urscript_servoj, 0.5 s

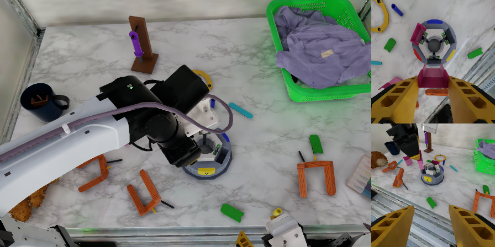R joints 123 72 46 -78 59 105, 46 -105 155, 80 34 -50, 40 -91 1, 59. L joints -48 93 79 -61 1 9, 223 39 140, 14 -21 -97, -85 -52 -1, 45. Camera -4 8 696, 45 4 -89, -1 -100 -5
servoj([2.1527, 1.2545, 0.8026, -1.3559, 1.0283, 1.8262]) # right
rq_move(93) # right
servoj([-0.8451, 1.6233, 1.3796, -1.0680, 0.0187, 0.1555]) # left
rq_move(131) # left

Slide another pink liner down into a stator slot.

servoj([-0.8445, 1.6287, 1.3707, -1.0492, 0.0287, 0.1577]) # left
rq_move(255) # left
